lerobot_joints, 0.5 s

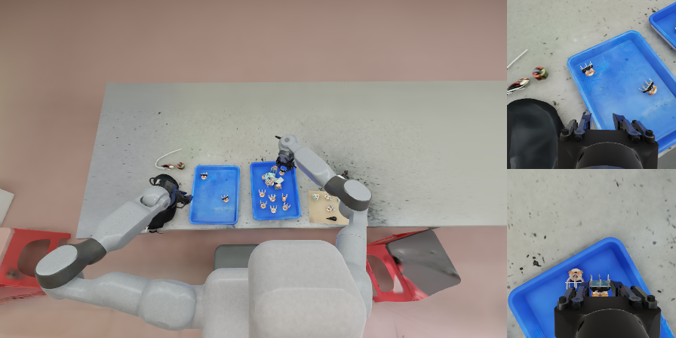R joints 7 68 -57 53 151 -27 67, 612 -140 60, 8 -1 -100, -43 -90 -2, 36. L joints -23 -13 84 -104 -79 38 -2, 444 335 137, 38 -20 -90, -48 -88 0, 39. Camera 58 30 1336, 40 -1 -92, -1 -100 0
{"right_j1.pos": 6.6, "right_j2.pos": 68.3, "right_j3.pos": -56.7, "right_j4.pos": 52.5, "right_j5.pos": 151.5, "right_j6.pos": -26.8, "right_j7.pos": 67.3, "right_grip.pos": 41, "left_j1.pos": -23.0, "left_j2.pos": -12.6, "left_j3.pos": 83.7, "left_j4.pos": -104.4, "left_j5.pos": -79.0, "left_j6.pos": 37.6, "left_j7.pos": -1.9, "left_grip.pos": 44}

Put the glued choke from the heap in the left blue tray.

{"right_j1.pos": 8.3, "right_j2.pos": 66.6, "right_j3.pos": -53.5, "right_j4.pos": 55.9, "right_j5.pos": 152.5, "right_j6.pos": -27.0, "right_j7.pos": 71.9, "right_grip.pos": 0, "left_j1.pos": -23.0, "left_j2.pos": -12.6, "left_j3.pos": 83.7, "left_j4.pos": -104.4, "left_j5.pos": -79.0, "left_j6.pos": 37.6, "left_j7.pos": -1.9, "left_grip.pos": 45}
